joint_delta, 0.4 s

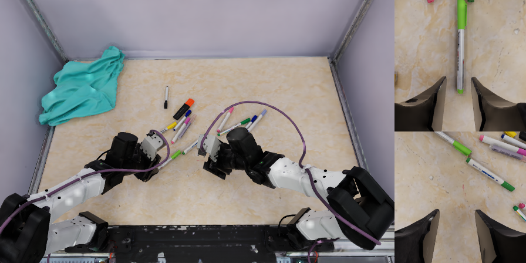R joints 43 75 32 6 -18 -27, 230 -42 87, 33 75 -57, 94 -29 17, 51. L joints -27 67 24 -5 13 14, 231 150 47, 47 -50 -72, -72 -69 1, 31. Camera -156 -26 969, 49 2 -87, 0 -100 -3

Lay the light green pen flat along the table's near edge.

R528573548446444363499 L497499503501510508499
